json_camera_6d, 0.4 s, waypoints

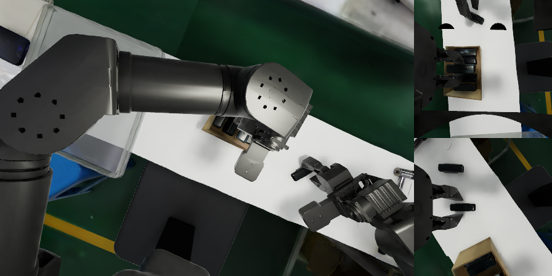R 316 101 686, 1 -5 100, -54 -84 -4, 44. L 117 -34 632, 2 -6 100, -87 -49 -1, 33. Camera 718, -1 5 -100
{"right": {"position": [0.316, 0.101, 0.686], "rotation": [-0.841, 0.539, 0.042, -0.540, -0.841, -0.038], "gripper": 0.044}, "left": {"position": [0.117, -0.034, 0.632], "rotation": [-0.490, 0.870, 0.057, -0.872, -0.490, -0.014], "gripper": 0.033}}

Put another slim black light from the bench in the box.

{"right": {"position": [0.314, 0.102, 0.702], "rotation": [-0.839, 0.542, 0.040, -0.543, -0.839, -0.037], "gripper": 0.044}, "left": {"position": [0.117, -0.037, 0.656], "rotation": [-0.487, 0.872, 0.056, -0.873, -0.487, -0.014], "gripper": 0.000}}
